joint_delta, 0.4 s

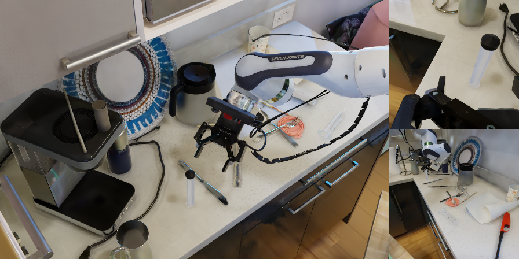R joints -6 18 -1 -105 59 109 58, 639 109 133, 10 80 -60, 99 -11 2, 87. Camera 319 825 1100, 31 -61 -72, -89 -46 0

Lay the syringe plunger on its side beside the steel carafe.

R505510505508524517526500
